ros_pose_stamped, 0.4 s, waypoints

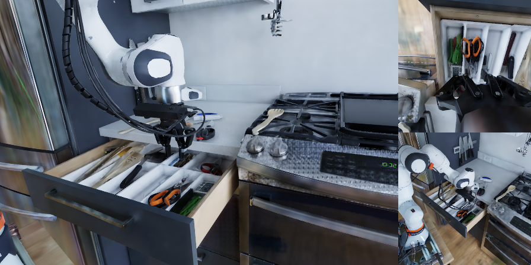R 483 34 7, -3 1 -100, -31 95 1, 44. Camera 39 -502 318, 68 65 -33, 68 -73 -6
pose: {position: {x: 0.4828, y: 0.0339, z: 0.0070}, orientation: {x: 0.155, y: -0.988, z: -0.005, w: 0.015}}
gripper: {position: 0.0435}

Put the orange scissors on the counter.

pose: {position: {x: 0.4954, y: 0.0395, z: -0.0146}, orientation: {x: 0.160, y: -0.987, z: 0.000, w: 0.000}}
gripper: {position: 0.0437}
